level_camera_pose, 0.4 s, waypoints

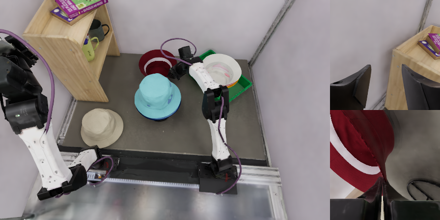R 29 838 676, -37 82 45, 54 58 -61, 0. L -470 388 414, -61 -19 77, 79 -9 60, 50. Camera 958, 0 88 47, 100 0 0
R507709419463582545554558439000 L383597354439481577579491560050

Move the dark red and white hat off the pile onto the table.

R505712420460581543556559441013
